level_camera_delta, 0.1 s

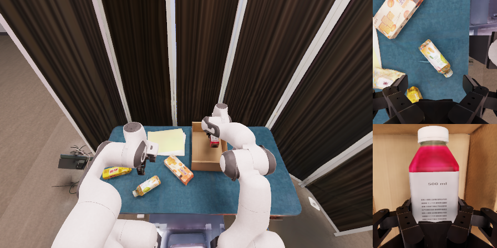R 230 1047 757, -1 100 0, 100 1 -1, 59. L -211 850 413, -1 100 -3, -6 -3 -100, 85. Camera 1156, 1 76 64, 100 -2 0

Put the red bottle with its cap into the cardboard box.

R501535501500500500460
